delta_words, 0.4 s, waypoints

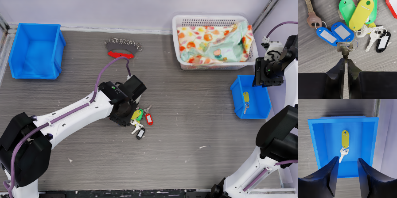R 481 728 411, 7 92 39, 100 -8 0, 33. L -39 795 262, 13 98 18, 91 -4 -42, 7. Camera 849, 7 91 41, 100 -7 0

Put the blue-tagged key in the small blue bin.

R right 1 up 18 tipaway 2 tipright 1 open 1 L up 45 away 3 tipaway 5 tipright 4 close 7
